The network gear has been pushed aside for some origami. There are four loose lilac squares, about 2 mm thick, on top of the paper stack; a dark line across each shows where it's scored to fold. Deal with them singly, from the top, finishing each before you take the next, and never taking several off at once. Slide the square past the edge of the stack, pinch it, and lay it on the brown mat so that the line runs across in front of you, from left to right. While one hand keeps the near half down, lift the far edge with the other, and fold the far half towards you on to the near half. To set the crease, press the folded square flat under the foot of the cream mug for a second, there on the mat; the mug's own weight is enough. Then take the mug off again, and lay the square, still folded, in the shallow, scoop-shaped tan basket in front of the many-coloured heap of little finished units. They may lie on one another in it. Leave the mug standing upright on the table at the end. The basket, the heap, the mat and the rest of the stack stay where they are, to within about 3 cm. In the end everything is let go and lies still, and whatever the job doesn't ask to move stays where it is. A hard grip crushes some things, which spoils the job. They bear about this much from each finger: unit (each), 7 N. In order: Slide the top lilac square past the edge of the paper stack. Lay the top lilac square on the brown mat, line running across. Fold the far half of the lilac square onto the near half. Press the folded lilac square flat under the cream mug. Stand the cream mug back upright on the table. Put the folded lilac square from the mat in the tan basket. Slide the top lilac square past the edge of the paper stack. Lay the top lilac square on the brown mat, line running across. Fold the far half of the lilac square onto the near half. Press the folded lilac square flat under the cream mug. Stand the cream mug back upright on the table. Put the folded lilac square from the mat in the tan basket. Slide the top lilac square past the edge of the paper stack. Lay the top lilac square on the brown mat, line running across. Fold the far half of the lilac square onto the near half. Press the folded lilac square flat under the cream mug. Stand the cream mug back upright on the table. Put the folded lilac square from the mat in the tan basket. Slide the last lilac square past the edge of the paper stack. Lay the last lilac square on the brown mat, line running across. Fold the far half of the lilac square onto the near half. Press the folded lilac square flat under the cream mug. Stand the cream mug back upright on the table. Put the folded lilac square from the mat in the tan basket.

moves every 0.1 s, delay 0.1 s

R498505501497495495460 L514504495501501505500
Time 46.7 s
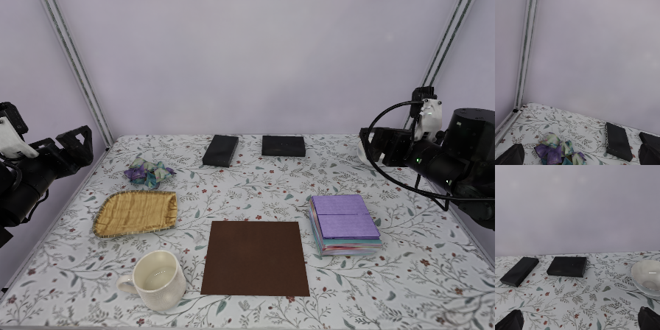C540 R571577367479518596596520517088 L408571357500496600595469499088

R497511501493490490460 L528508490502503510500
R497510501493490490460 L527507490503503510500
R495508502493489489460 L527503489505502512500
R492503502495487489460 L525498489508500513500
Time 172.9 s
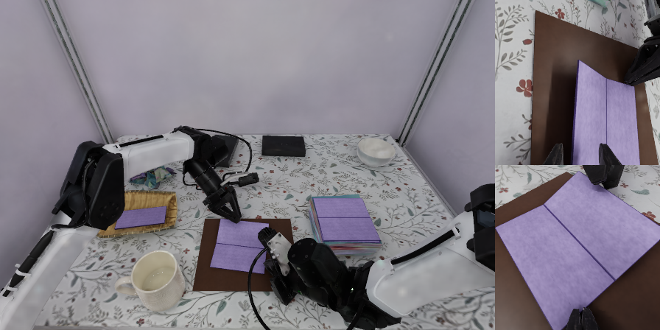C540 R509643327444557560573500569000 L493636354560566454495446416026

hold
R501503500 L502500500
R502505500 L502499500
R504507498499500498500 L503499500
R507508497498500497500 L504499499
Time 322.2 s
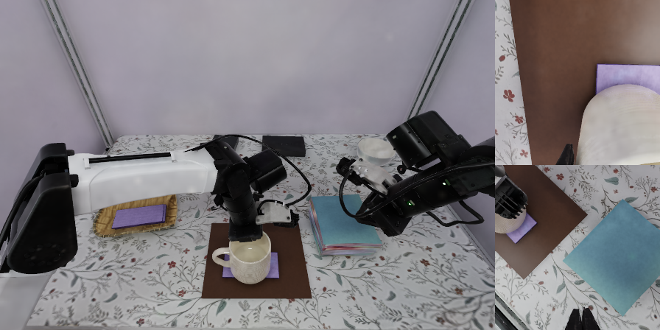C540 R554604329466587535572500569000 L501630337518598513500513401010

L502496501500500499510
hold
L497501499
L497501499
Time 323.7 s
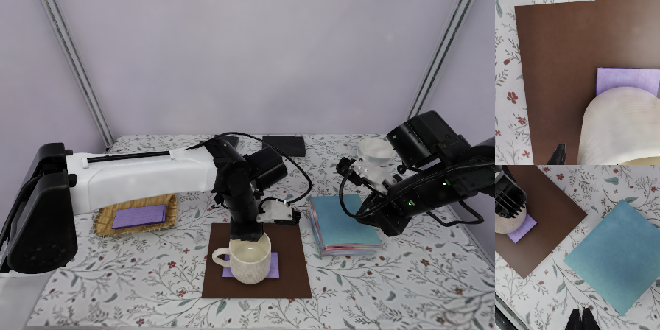C540 R554604329466587535572500569000 L502629337519597513500513401021

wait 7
L499500500500500500478
L499500500500500500478
L500500500500500500489
L501501500500500500491
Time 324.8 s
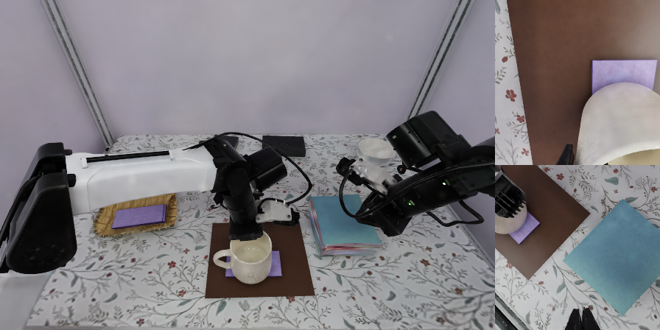C540 R554604329466587535572500569000 L502629336518598513500513401010

L501501500500500500491
L501501501500500500491
L501494504501500498491
L501487508502500497491
L502477507503501495491
L503468506504501493491
L503461505505501492491
L503456505506501491491
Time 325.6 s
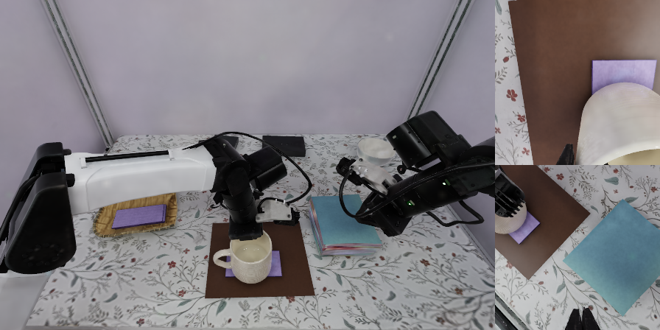C540 R554604329466587535572500569000 L502628336519597513500513401010

L493463503505501492491
L483474500503501495491
L469485496501501497491
L464490496501501498491
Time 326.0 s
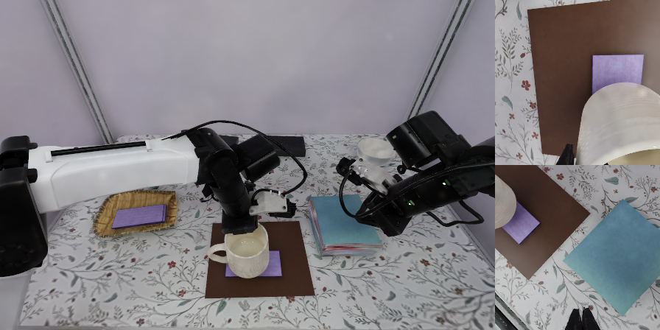C540 R554604329466587535572500569000 L498621335522596516501516401010

L474490499501501496491
L476487499502501495491
L477487498502502494491
L472491496501502495491
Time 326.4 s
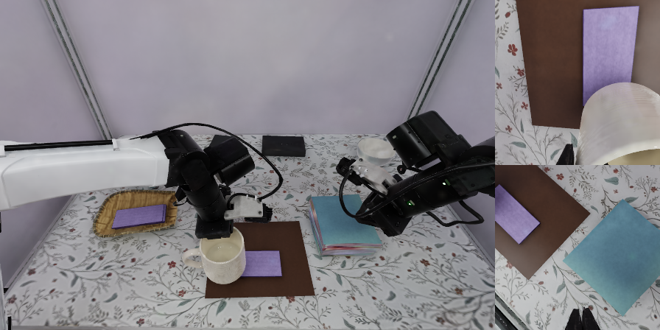C540 R554604329466587535572500569000 L486621332518597515501515401010

L467491494501502496491
L468492494501502496491
L469493493500503496491
L468494493500503496491
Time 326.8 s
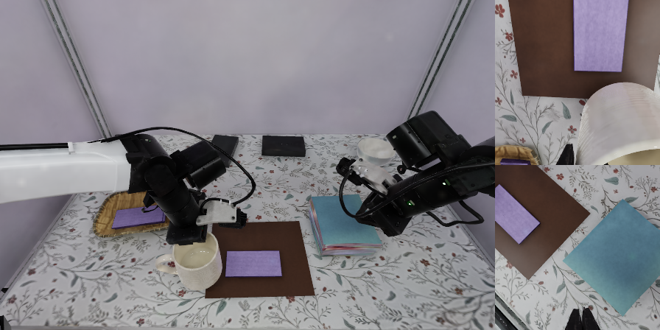C540 R554604329466587535572500569000 L472621329517598515502514401010

L467496493499503496491
L467497492499503497491
L470508492499503497491
L474518492499503497491
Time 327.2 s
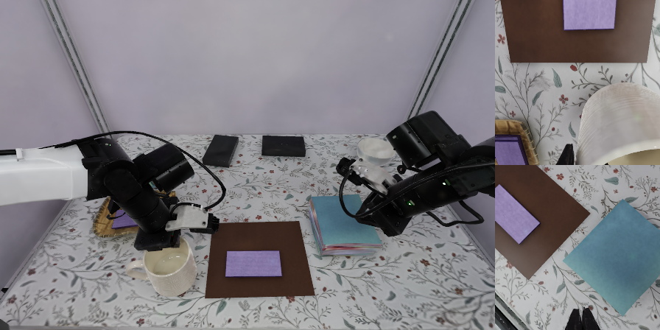C540 R554604329466587535572500569000 L459620325516598514502514401010

L485518495498503497491
L498520500499503497491
L510520505501503495491
L512521505501503494491
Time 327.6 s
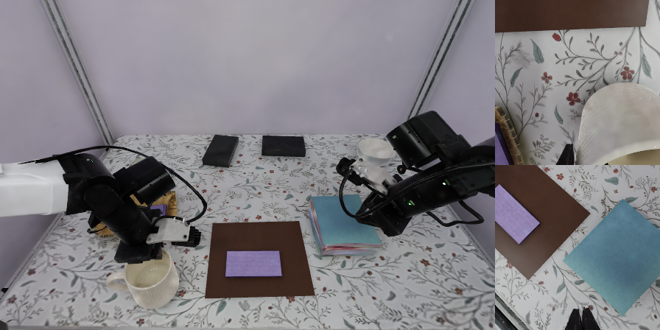C540 R554604329466587535572500569000 L451626322514598513502513401010

L510522503500503496491
L510514503499502496491
L511509504499502496491
L510506503499502497519
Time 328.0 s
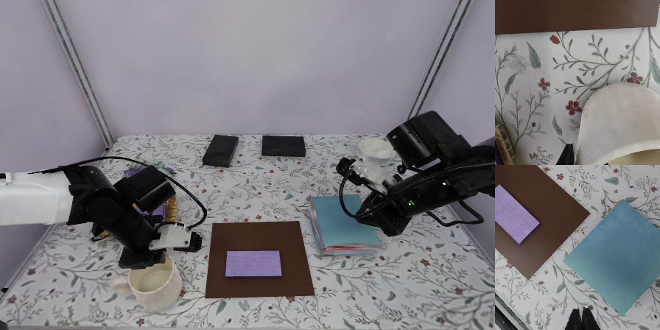C540 R554604329466587535572500569000 L452630323516598514501514401010

L508507502498502498519
L507507501497502498517
L506508500497502499500
L504507500497502500500
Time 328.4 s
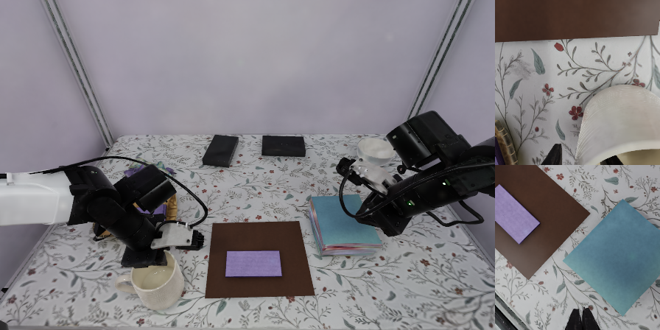C540 R554604329466587535572500569000 L453630323519597515501515401027

L502505501
L498487499
L495470498
L505459497500500501540
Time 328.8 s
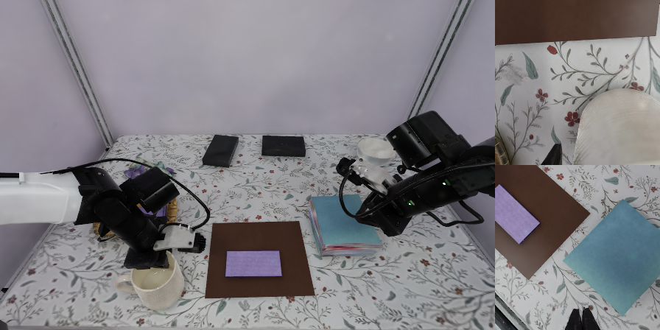C540 R554604329466587535572500569000 L454632323518598512499512401027

L515453496499500502540
L527466495497500504540
L533485493495499507519
L533504491492498510512
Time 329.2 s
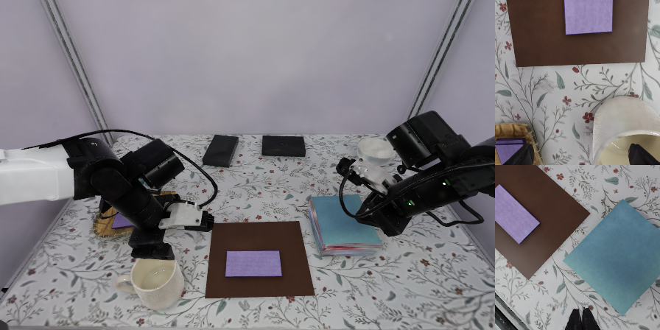C540 R554604329466587535572500569000 L462618326522596514498515401077

L532511492493497511500
L533508495495496510500
L534505497496496509500
L534508497496496509500
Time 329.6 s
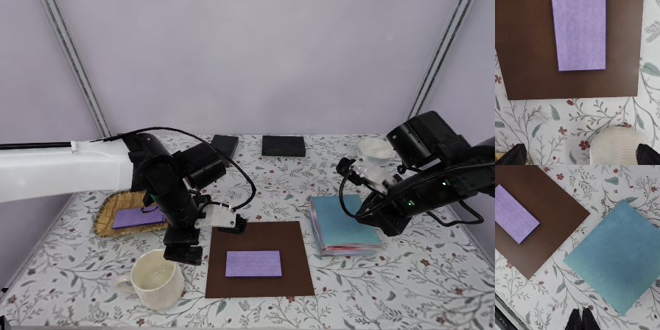C540 R554604329466587535572500569000 L475621326516598507496507400084

L532511496496496509500
L528513494497497509500
L517510493498497509500
L512507493498497508500
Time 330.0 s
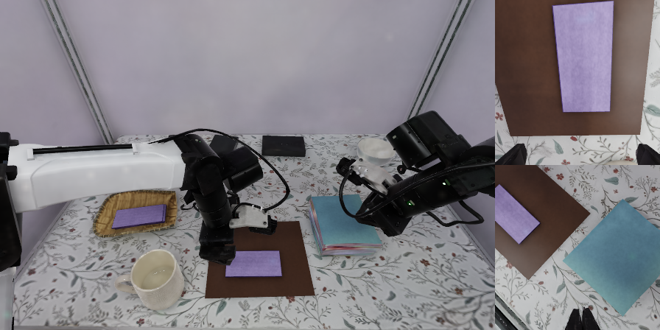C540 R554604329466587535572500569000 L489626328513599503497504400084

L509504494498497508500
L510504496499498507500
L508505495499498507500
L504505492499498507500
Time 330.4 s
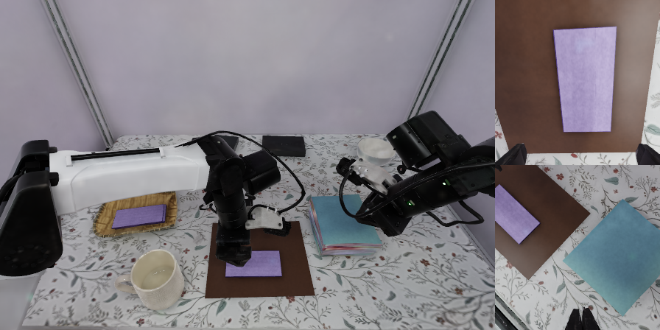C540 R554604329466587535572500569000 L495628328511599502497502400084

L502503493499498507500
L502501493500498506500
L502501494500499506500
L501502493499499506500
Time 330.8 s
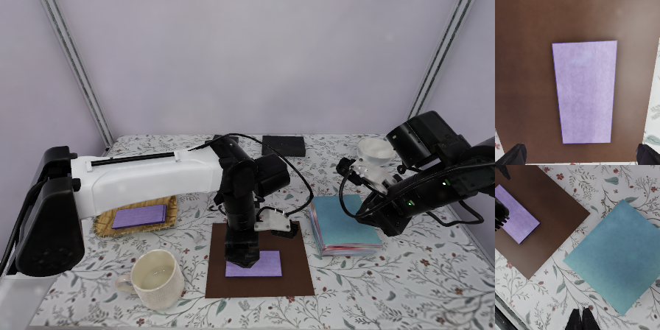C540 R554604329466587535572500569000 L499629328509600500498501400084

L500502494499499506500
L497502494500499506500
L495500493500499506500
L494499492500499505500
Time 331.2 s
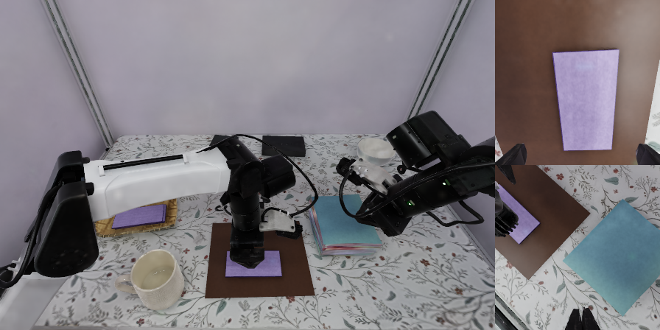C540 R554604329466587535572500569000 L501630329508600500498500400084

L495498493500499504500
L494499494500498504500
L494499494500498504500
L495499495501499504500
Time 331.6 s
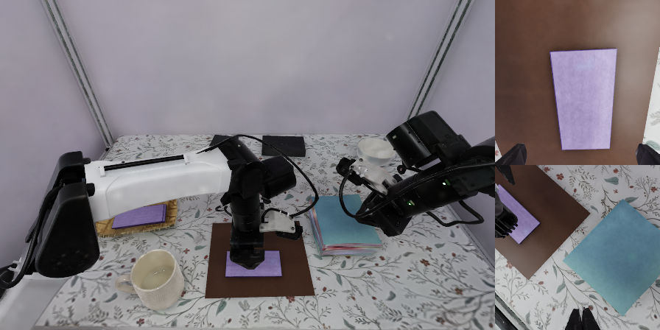C540 R554604329466587535572500569000 L500630328507600499498499400084

L496499496501499503500
L497498499
L499499501
L499499502
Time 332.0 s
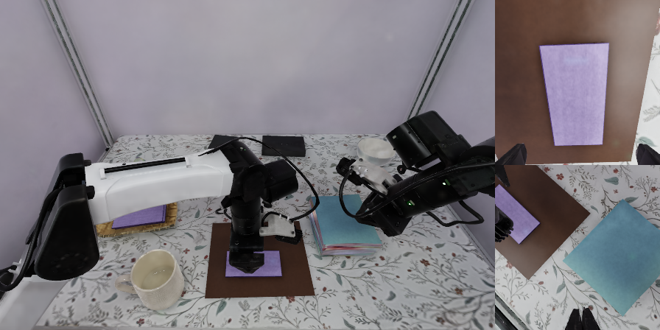C540 R554604329466587535572500569000 L499630326504600499499499400084

L500498502
L501498502
L501498502
L501499501
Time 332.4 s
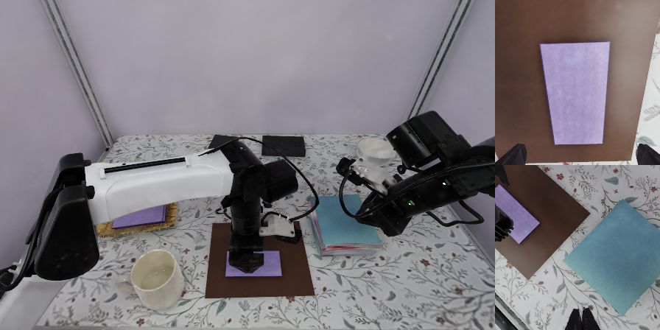C540 R554604329466587535572500569000 L499630326504600499499499400084

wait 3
L502511501500499502500
L504520502500498503500
L505524502500498504500
L505527502500498504500
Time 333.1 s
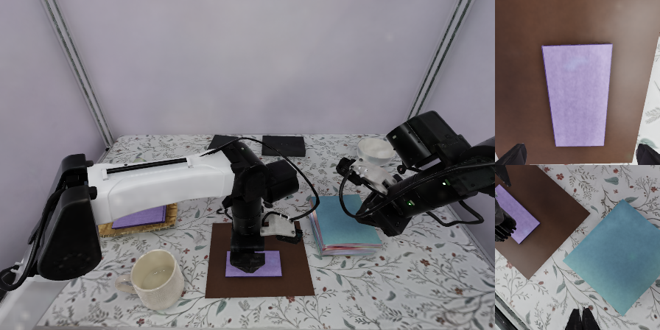C540 R554604329466587535572500569000 L500632327503600499500499400084

L505524501500498503500
L506519501
L506515500
L507514500501499500500
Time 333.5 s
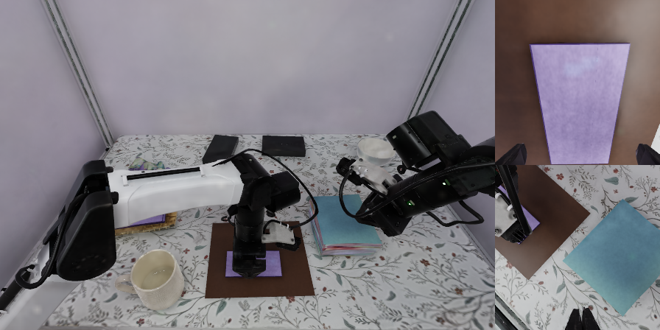C540 R554604329466587535572500569000 L499638327498600498502498400084

L505513500
L503515499
L504516499
L504516499
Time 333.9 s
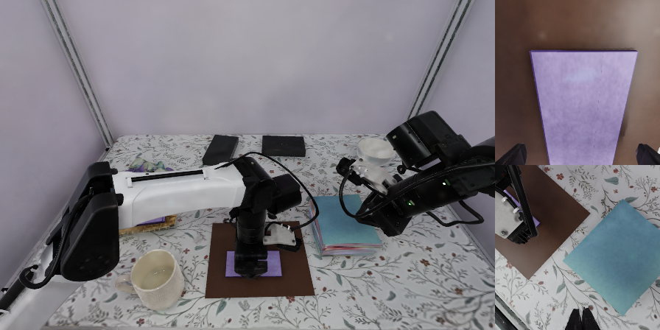C540 R554604329466587535572500569000 L500640327498600499502499400084

L502516498
L501515497500500501495
L499514497500500502495
L499512497500500501495
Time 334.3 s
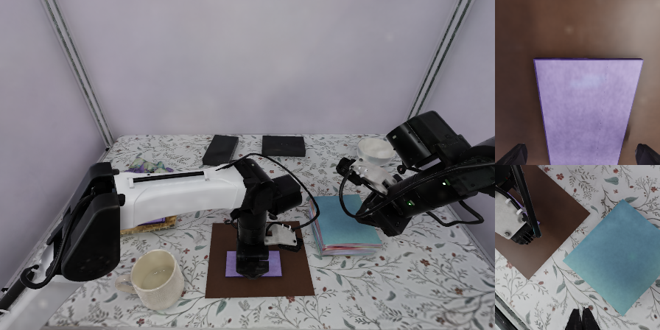C540 R554604329466587535572500569000 L501641328499600499503500400082

L499512497499500502495
L499512497499500502495
L500508497499500501495
L500505498500500500495
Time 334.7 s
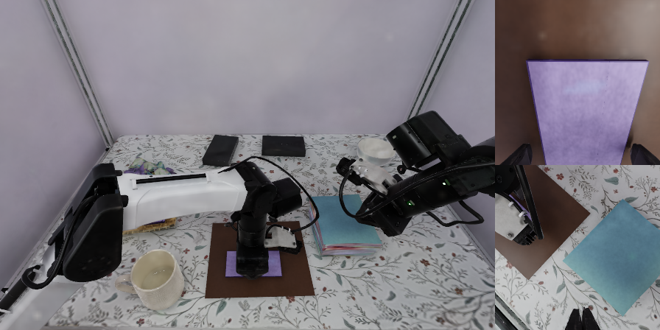C540 R554604329466587535572500569000 L501643327498600499503499400075

L500502499500500500495
L499501500500500500495
L499501499499500500495
L499501499499500500495
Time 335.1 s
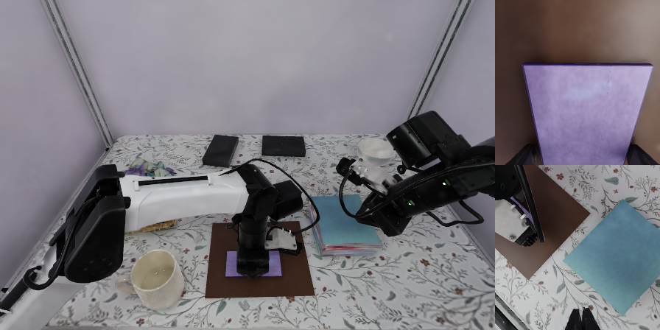C540 R554604329466587535572500569000 L501644327498600500503500400068

L499501499499500500495
L499501499499500500495
L499501499499500500495
L499501499499500500495
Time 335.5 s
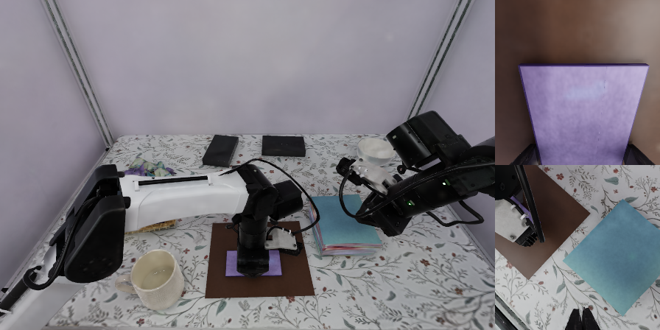C540 R554604329466587535572500569000 L501644327498600500503500400064

L499501499499500500495
L499501499499500500509
hold
hold
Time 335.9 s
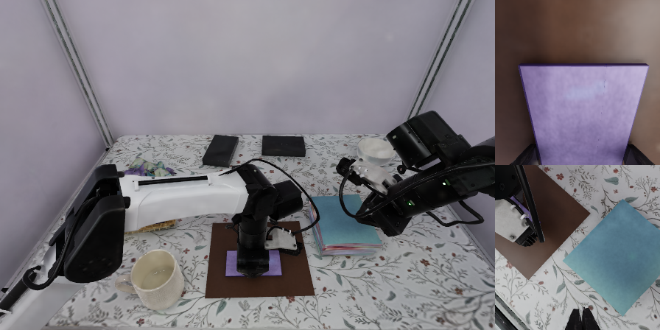C540 R554604329466587535572500569000 L501644327498600500503500400064

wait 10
L501492500500500498500
L502484501501500496500
L504471501503500494500
L506459502504500491500
L493446508504499492500
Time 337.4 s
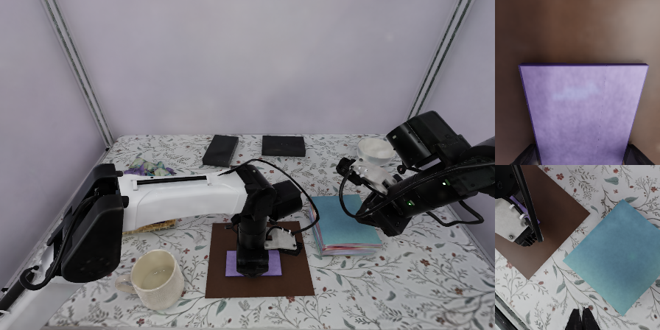C540 R554604329466587535572500569000 L501643327499600501503501400064

L479435514504498492500
L462429521504497494500
L449430528504496495500
L458448523503498497500
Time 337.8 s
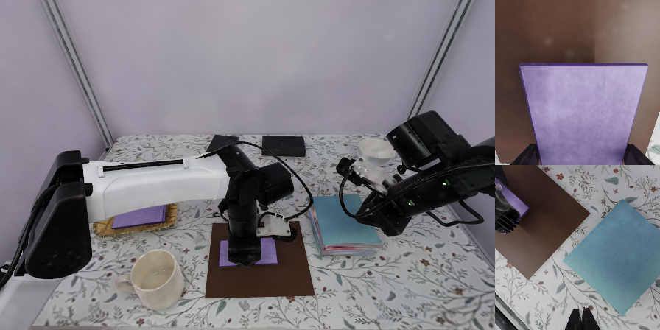C540 R554604329466587535572500569000 L496631330504600504505504400064

L460463519502499499500
L464475515
L458479515502501501500
L466477514
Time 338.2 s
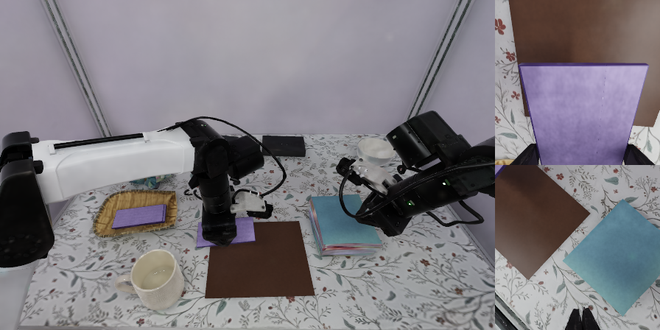C540 R554604329466587535572500569000 L483624335504600504509504400064

L466474520504500498500
L466476521505501497500
L460481522504500498500
L467482520504500498500
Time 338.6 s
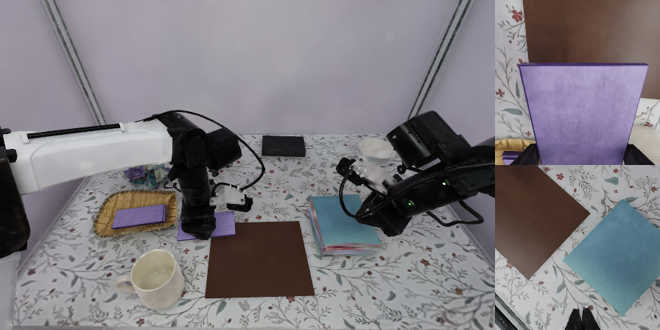C540 R554604329466587535572500569000 L472622339502600503511503401064

L469481523506501497500
L469481523506502496500
L462483525506501497500
L469481523506501497500
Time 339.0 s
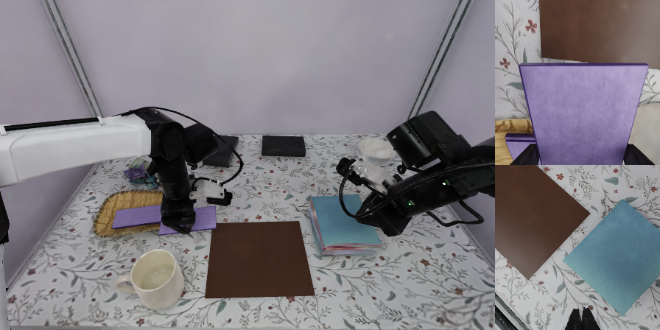C540 R554604329466587535572500569000 L461622343501600503513503401064

L470481524507501497500
L469483522506502498500
L462484524506501498500
L468484522506501498500
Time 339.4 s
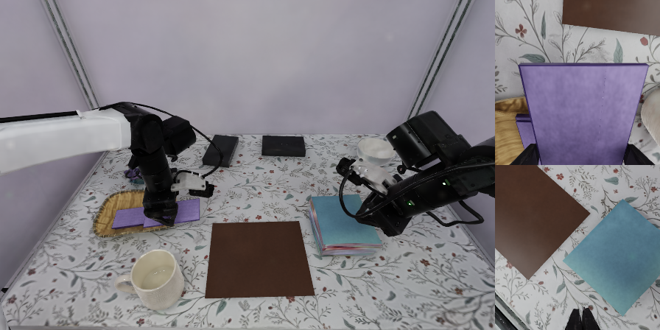C540 R554604329466587535572500569000 L451622348502600504516504401064

L468487523506501498500
L469490523506502498500
L464493525506501499500
L470491522506501498500
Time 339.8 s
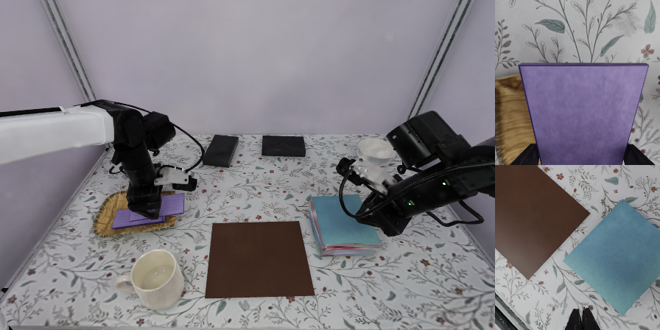C540 R554604329466587535572500569000 L440623354501600504518504402064

L471495523507501498500
L473499523507502498500
L468504525507501499500
L474500523507501499500
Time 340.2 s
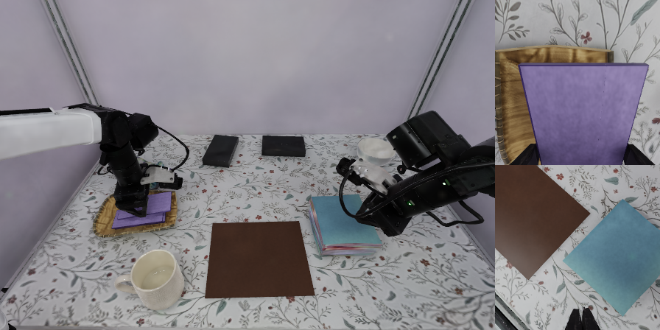C540 R554604329466587535572500569000 L430626358501600505520505402064

L482510517502502500500
L490521510496503502500
L493522507494503502500
L495524503493502503500
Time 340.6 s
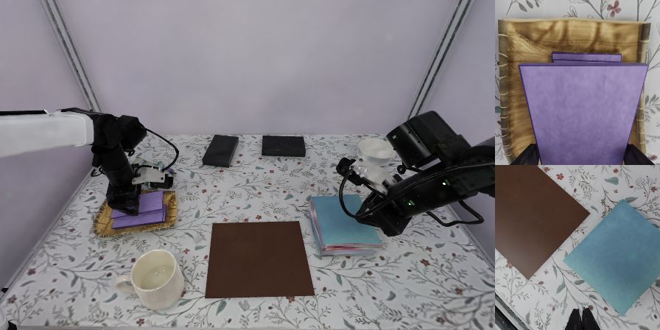C540 R554604329466587535572500569000 L424631361501600504521504402064

L496516505495502502500
L497504507
L497499508
L498494509502501500514
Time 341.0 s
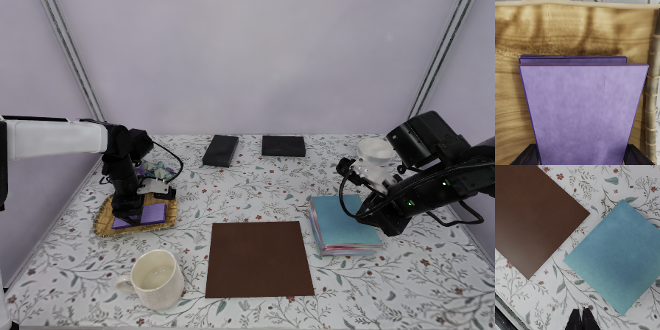C540 R554604329466587535572500569000 L424639360499600497520497402064

L498491510503501499513
L498491510503501499509
L498492509
L499494506
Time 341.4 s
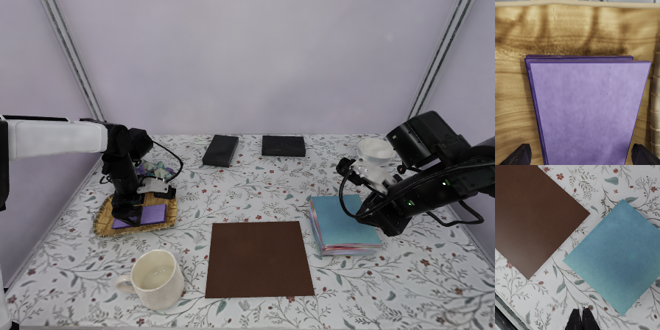C540 R554604329466587535572500569000 L423638361499600498519498402077

L500497502
L500487501503500499500
L501475501507500498500
L501458502512499496500
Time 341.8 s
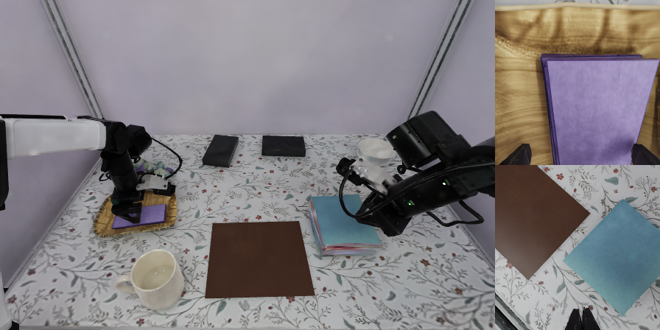C540 R554604329466587535572500569000 L423637363500600500519500402077

L502442504516500495500
L502432503519500494500
L501433502519500494500
L501455499512500496500
